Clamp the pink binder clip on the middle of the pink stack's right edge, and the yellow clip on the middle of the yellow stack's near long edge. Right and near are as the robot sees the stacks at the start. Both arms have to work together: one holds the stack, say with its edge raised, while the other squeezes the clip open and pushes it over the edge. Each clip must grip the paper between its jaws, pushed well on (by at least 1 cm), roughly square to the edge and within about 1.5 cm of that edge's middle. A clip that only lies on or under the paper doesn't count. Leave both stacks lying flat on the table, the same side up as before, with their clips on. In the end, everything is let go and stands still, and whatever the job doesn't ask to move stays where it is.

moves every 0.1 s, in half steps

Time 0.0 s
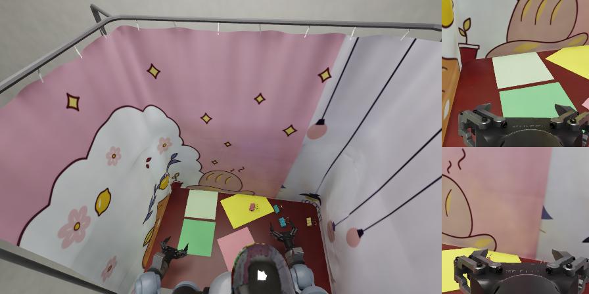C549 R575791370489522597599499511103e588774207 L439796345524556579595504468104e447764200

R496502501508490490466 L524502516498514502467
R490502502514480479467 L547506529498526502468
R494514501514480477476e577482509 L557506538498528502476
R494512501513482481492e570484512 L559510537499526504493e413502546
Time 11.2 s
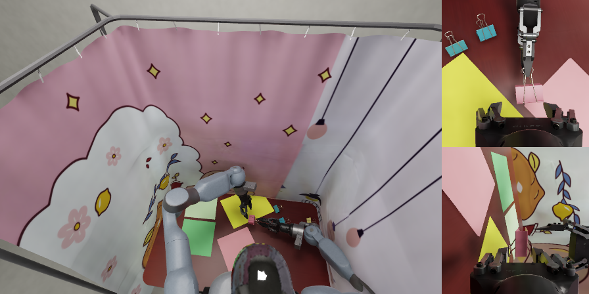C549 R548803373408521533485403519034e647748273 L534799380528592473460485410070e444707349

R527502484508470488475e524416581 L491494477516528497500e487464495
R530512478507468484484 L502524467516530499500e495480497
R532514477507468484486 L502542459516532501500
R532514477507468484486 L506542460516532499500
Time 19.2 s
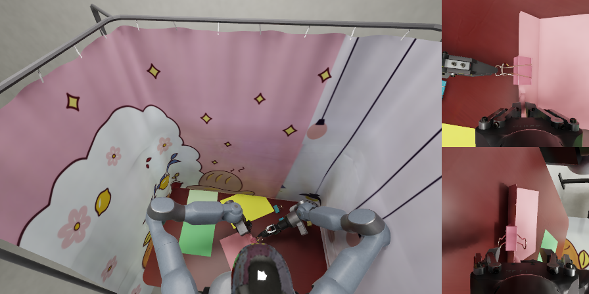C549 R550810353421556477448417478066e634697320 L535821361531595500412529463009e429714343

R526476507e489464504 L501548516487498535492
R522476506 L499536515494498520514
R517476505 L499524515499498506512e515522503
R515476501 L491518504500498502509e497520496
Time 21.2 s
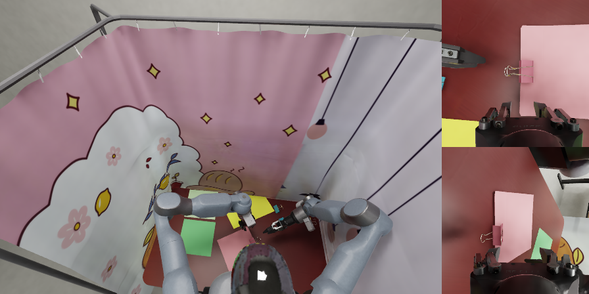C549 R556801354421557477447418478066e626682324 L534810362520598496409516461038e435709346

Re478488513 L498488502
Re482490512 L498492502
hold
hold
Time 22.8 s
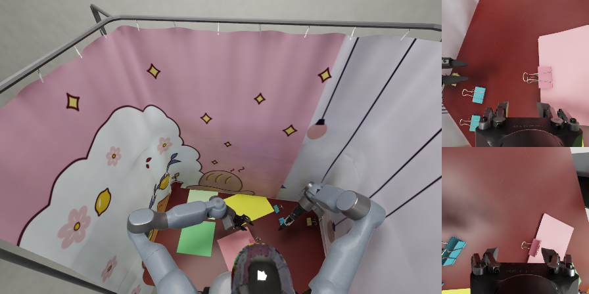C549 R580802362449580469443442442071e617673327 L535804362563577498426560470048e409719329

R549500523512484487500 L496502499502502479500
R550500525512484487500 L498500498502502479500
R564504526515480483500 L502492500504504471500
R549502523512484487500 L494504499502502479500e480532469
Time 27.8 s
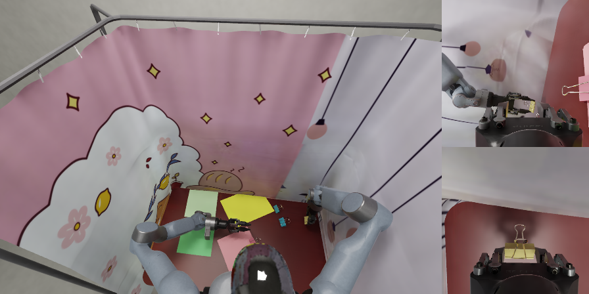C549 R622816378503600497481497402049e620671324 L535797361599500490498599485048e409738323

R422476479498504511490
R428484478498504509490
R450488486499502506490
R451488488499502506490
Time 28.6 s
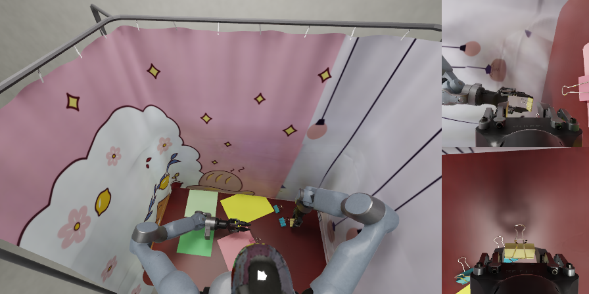C549 R598810372492600495476493403049e619665320 L535797361599500490498599485048e409738323

R442486483497504507490
R427482482500502508490
R450488486
R452488485499502504490
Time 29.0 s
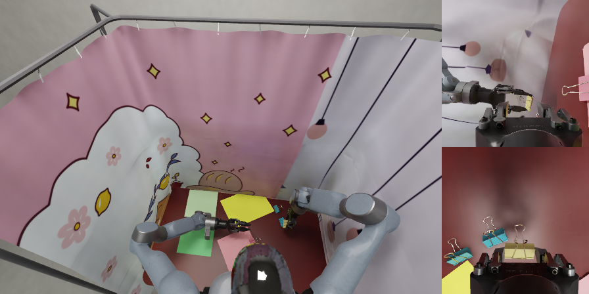C549 R587807369488599494475491404049e619663320 L535797361599500490498599485048e409738323

R442486483497504507490
R429482480498502509490e505498495
R454488487e507500494
R450488486499502506490
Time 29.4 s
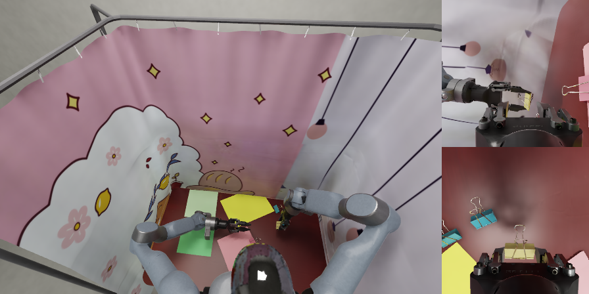C549 R577805366484598493474489404049e619663319 L535797361599500490498599485048e409738323

R440486484500504508490
R429482480498504509490
R454488485499502504490
R452488485499502506490
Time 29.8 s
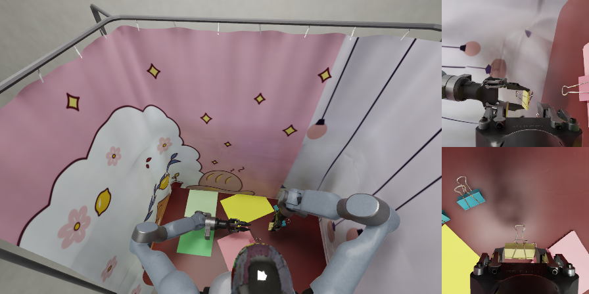C549 R566802363479597493472487405049e618662319 L535797361599500490498599485048e409738323

R441486481500504508490
R435484481500502508490
R454490485
R463492487499502504490
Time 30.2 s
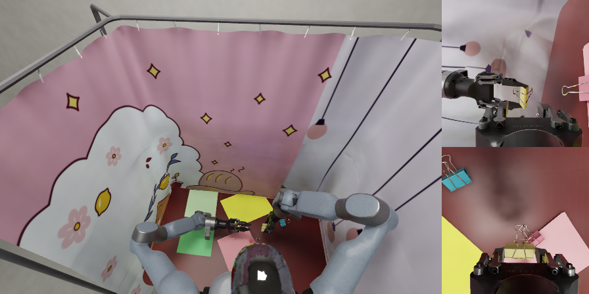C549 R554799360473596493470485406049e617662320 L535797361599500490498599485048e409738323

R465492489
R467492486499502504490e485492505
R471494489
R482496491498500502490
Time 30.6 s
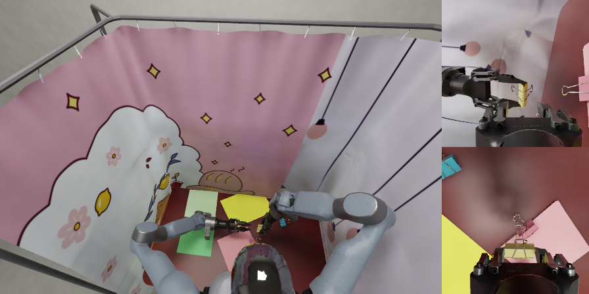C549 R548798358471595493469484406049e616661320 L535797361599500490498599485048e409738323

R485496495
R485496495
R485498495500502500490
R486498493498502502490
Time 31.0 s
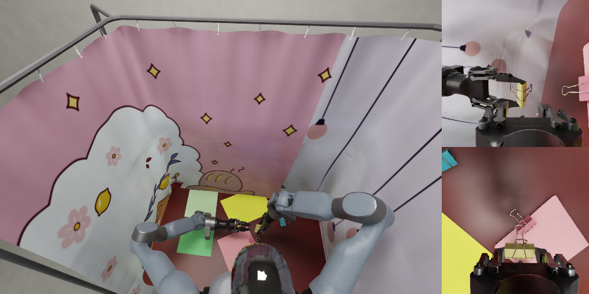C549 R545797358470595493468483407049e615661321 L535797361599500490498599485048e409738323

R486498493
R491498496e488492502
R495500497e488492502
hold
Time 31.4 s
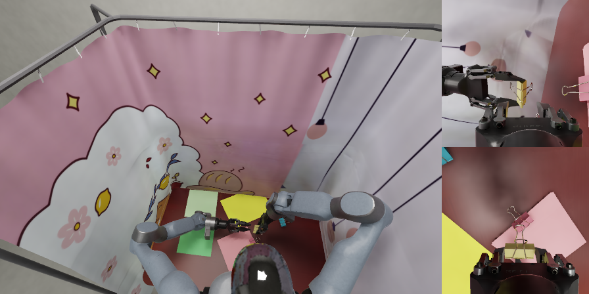C549 R543797357468595493469482407049e613660321 L535797361599500490498599485048e409738323

hold
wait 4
L522500498
L542500496
L551498492500502502500
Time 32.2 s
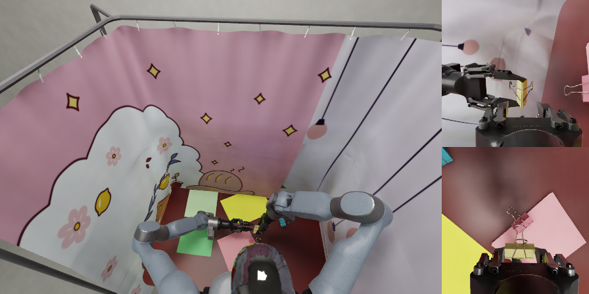C549 R543797357469595493469482407049e613660321 L540798361599501490498599485048e411738325

L549498490e526494525
L541496492e523490524
L531498494
L516500497498500500462
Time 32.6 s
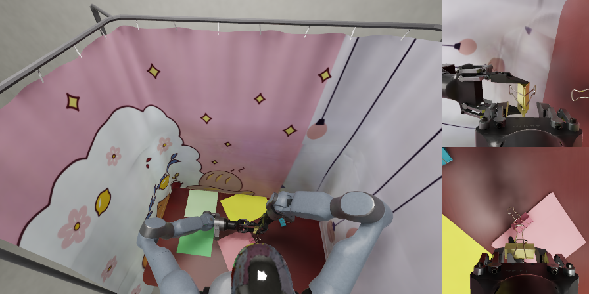C549 R543797357469595493469482407049e613660321 L548797360599501490498599484044e415738329

L505500497498500500462
L500500498500500500472
L500500498500500500490
L500498498500500500492
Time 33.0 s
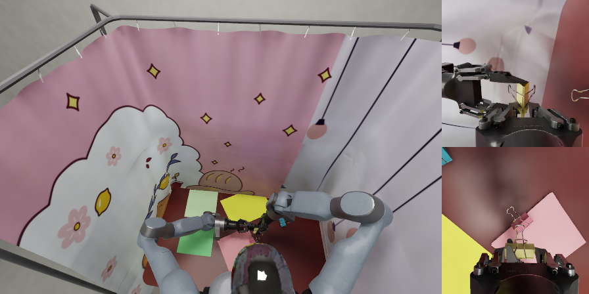C549 R543797357468595492469482407049e613660321 L548797360599501490497599484020e415738329

L500498498500500500492
L502498498500500500492
R500498502500500500528
R500498502500500500528
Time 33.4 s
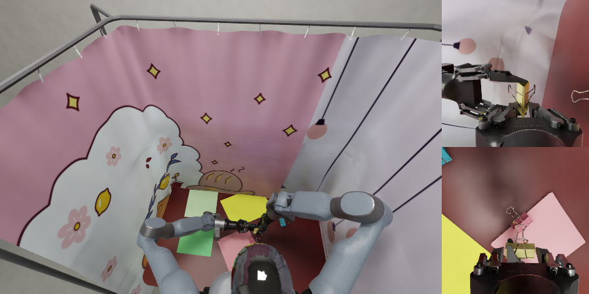C549 R543797357468595492469482407061e614660321 L548797359599501490497599484020e415738329

R502494502502502508521
R502490502501504516506e529504482 Le509482514
R507494496499508525500e554520473 Le512478518
R511498494498508531500
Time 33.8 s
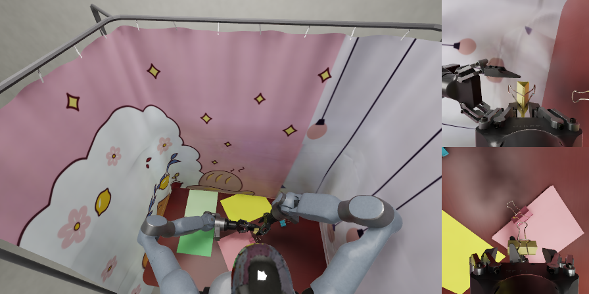C549 R544795357455589495468479408075e621663317 L548797359599501490497599484020e416736331

R514502491499510535500
R515502493499510535500
R517500493499510535500
R520502496501510535500 Le511480516
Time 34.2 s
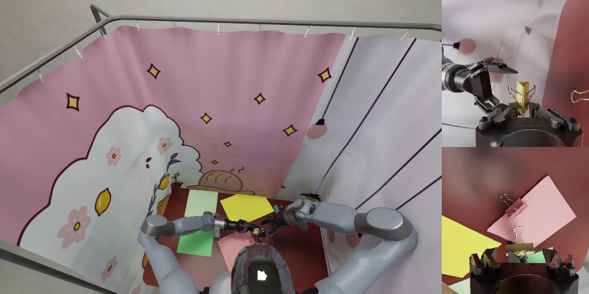C549 R547794356434575498469470410075e635673309 L548797359600501490497599484020e416735331

R522504496499512535500 Le514478518
R522504496499512535500
R522504496501510535500
R522504496501510535500
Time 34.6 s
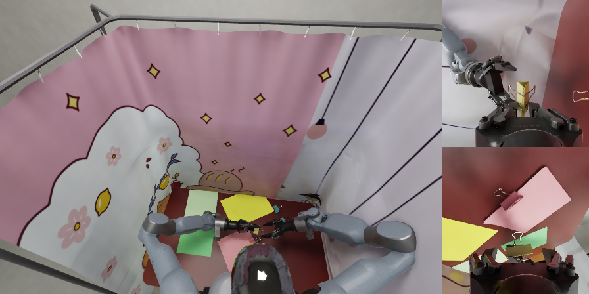C549 R550794354416555504472463412075e645685302 L548797359599501490497599484020e418733333

R520506498499510535500
R516504501499510535500 Le513482514
R516506501500510533500e518566488 Le513480516
R516506501500510533500e516566489
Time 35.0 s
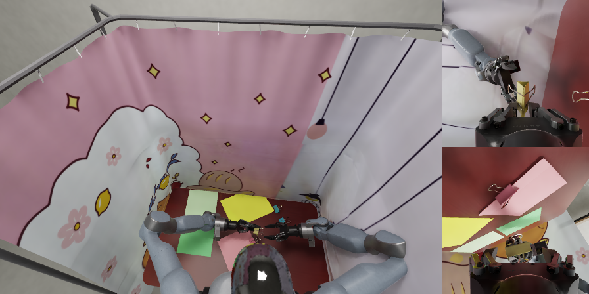C549 R553794354406532509477456413075e649697300 L548797359599501490497599484020e419731334

R513506502500508520500
R513508502500508520500
R509498502502508530500
R513510495498508533500 Le513484512
